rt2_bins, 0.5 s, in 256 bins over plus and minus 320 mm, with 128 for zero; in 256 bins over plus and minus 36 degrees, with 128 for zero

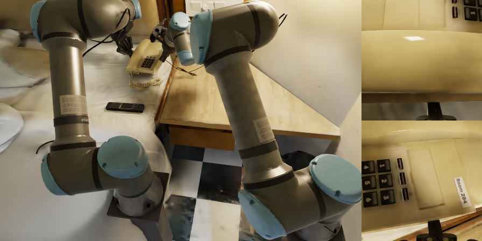R 707 320 300, 41 42 -81, 90 -33 29, 0. L 727 497 287, -5 -36 -93, -99 13 1, 0. Camera -328 2 1023, 65 17 -74, 17 -98 -8

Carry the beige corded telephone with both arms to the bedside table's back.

0 127 117 128 128 128 128 255 127 117 128 128 128 128 254
